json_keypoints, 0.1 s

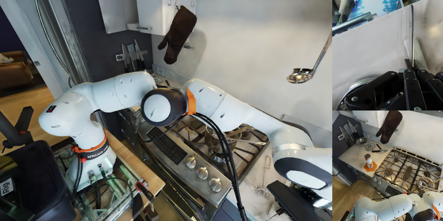R 352 -700 24, 0 3 -100, 47 88 3, 3. Camera -70 -517 630, 59 56 -59, 68 -73 -1
{"arm": {"points": [352.1, -703.4, 143.7, 347.0, -710.1, 23.5, 357.9, -689.9, 24.1]}}

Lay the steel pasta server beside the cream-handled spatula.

{"arm": {"points": [354.5, -704.1, 148.1, 346.5, -709.9, 28.1, 356.1, -692.4, 28.3]}}
